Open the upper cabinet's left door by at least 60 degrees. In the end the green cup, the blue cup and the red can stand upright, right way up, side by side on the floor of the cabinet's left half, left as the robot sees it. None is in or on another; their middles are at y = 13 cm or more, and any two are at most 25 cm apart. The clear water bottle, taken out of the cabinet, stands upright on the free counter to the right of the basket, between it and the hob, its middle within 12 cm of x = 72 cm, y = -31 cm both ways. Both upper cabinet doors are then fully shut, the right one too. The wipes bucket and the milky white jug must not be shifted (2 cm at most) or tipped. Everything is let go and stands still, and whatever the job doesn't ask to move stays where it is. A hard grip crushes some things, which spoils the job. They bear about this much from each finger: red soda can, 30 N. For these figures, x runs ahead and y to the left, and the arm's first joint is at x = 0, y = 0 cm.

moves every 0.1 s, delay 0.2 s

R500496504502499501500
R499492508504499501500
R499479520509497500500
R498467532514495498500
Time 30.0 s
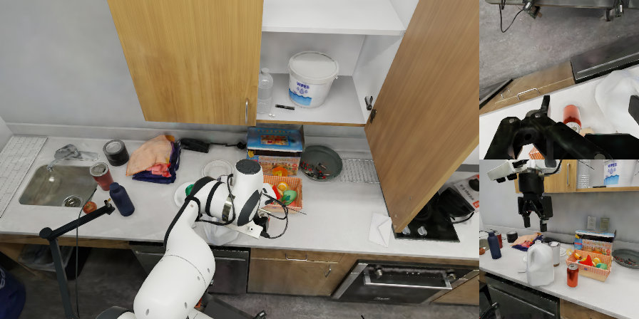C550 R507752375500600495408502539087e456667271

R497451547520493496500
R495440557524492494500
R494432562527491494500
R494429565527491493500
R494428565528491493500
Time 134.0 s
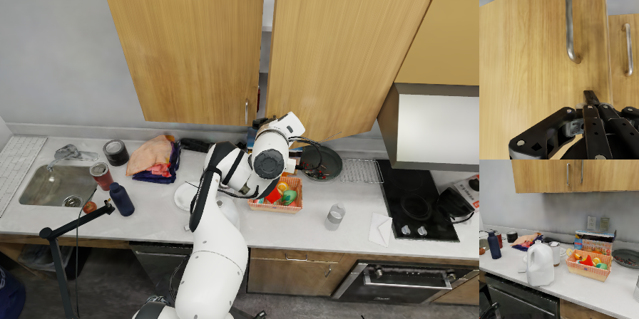C550 R528673441512544589401498514000e476665278

R497490565502496497540
R491490560502496497540
R484491553502496497540
R480492547502497497533
R483492538501497497524
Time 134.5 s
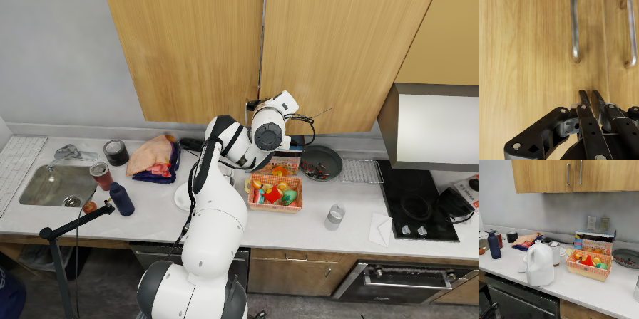C550 R523673461507543590400497509019e477663296

R487492531501498497516
R495492522502499498508
R500493515
R502493510
R503493508
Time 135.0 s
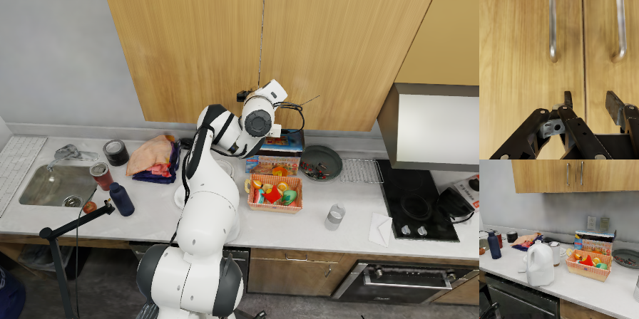C550 R517673470505543590400499506044e475663304

R503493507
R503494507
R503496506
R503498505
R502499504
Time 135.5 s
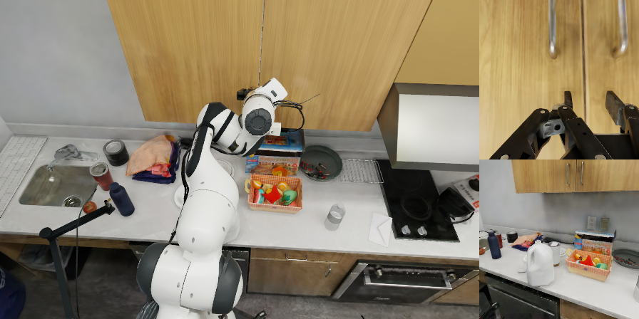C550 R517671471505542590400499506044e475663306

R501499502
hold
hold
hold
hold
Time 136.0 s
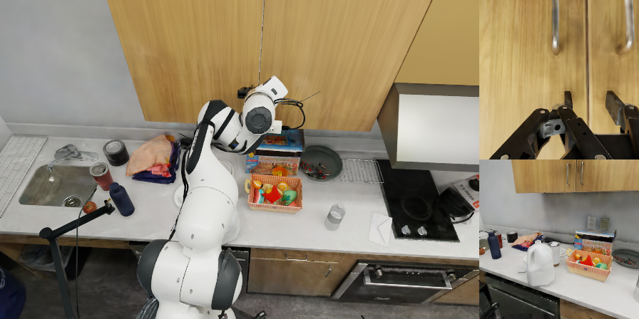C550 R518671472506542591400500506044e475664307

R499501498
R499501498
R499501498
R499501498
R499501498
R499501498
R499501498
R499501498
R499501498
R499501498
R499501498
R499500500
R499500501
R499499503
R500500504
R500500506
R500499507
R500499508
R501499510
R502499511
R502499512
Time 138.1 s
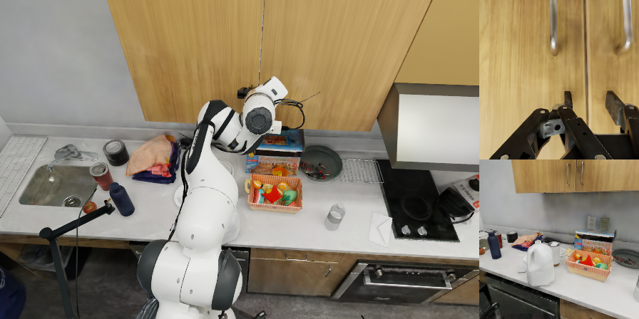C550 R517671472505542591400499506044e475664307

R503499513
R503498514
R503498515
R503498515
R500500500500500500500
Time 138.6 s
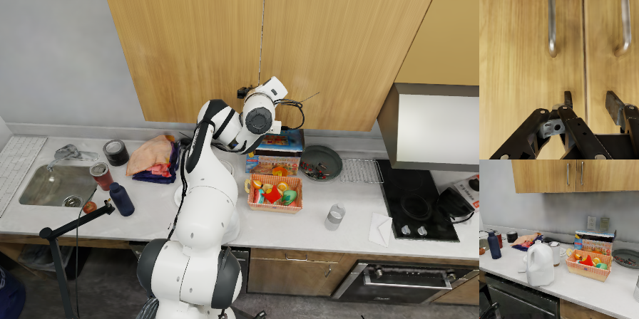C550 R517672473505542591400499506044e475664308

hold
hold
hold
R500498495500500500540
R499495489500500500540
R499488474500500500540
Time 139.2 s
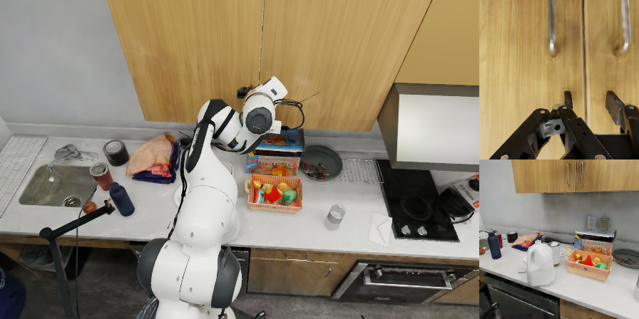C550 R517672473504542591400499506046e475664306

R498482460500500500532
R496476446500500500524
R495474436499500501516
R494478438499500501507
R494483443
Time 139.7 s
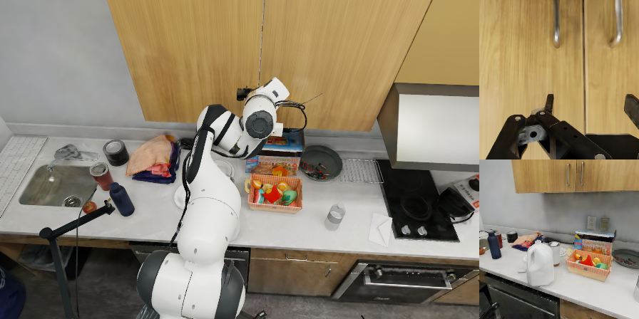C550 R517664462505540592400500506088e477663297

R495492457497500501500
R496498470497500501500
R498503483496501501500
R500506492496501501500
R501506497496502500500
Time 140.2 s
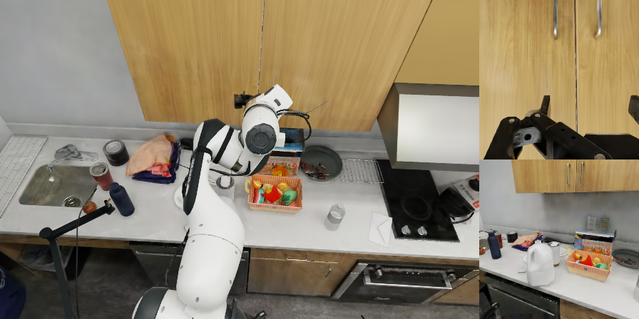C550 R515657446503539592400499504088e478664282

R502506499497502500500
R503505499497502500500
R503504499497502500500
R503502500497502500500
R502501500
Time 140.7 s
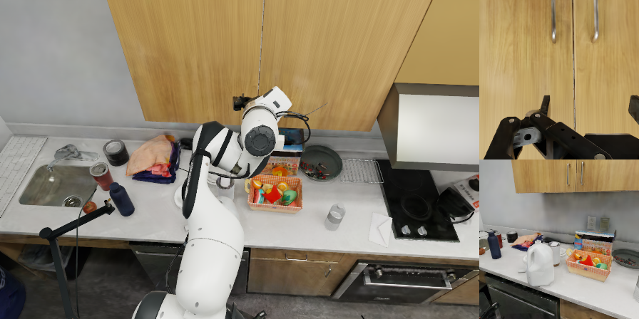C550 R515659445504540591400499505088e477664280

R502499501
R501499502
R501498503
R501498503
R501498503
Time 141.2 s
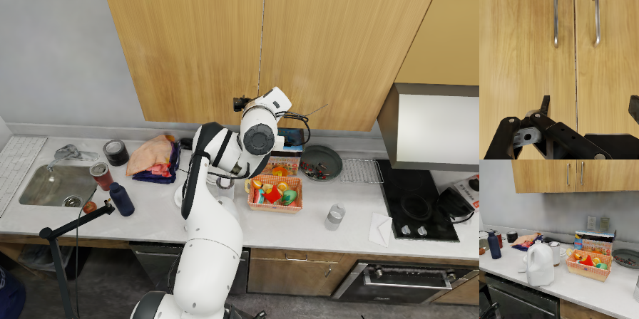C550 R515660445505542591400499506088e477664280

R501498503
R501499502
hold
hold
hold
hold
